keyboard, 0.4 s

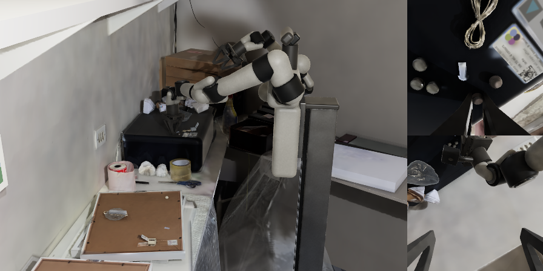R 68 423 2056, -78 62 8, -42 -43 -80, 90. L -137 728 2038, 0 100 -1, 61 -1 -79, 10. Camera 905, 0 34 94, 100 0 0

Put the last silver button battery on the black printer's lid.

L> d1 f1 z11
